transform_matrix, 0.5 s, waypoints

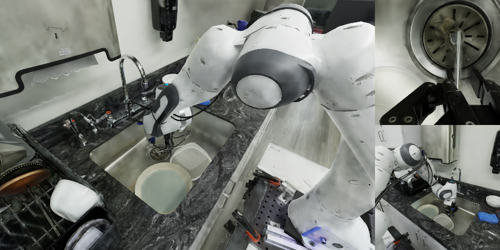R 607 0 -135, -1 -2 -100, 81 -59 1, 29. Camera 214 455 542, 41 -64 -66, -81 -59 7
matrix: 0.588 0.809 -0.008 0.607 0.808 -0.588 -0.022 0.000 -0.022 0.006 -1.000 -0.135; gripper: 0.029

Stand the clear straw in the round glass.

matrix: 0.566 0.824 -0.006 0.609 0.824 -0.566 0.003 0.001 -0.001 -0.006 -1.000 -0.137; gripper: 0.028
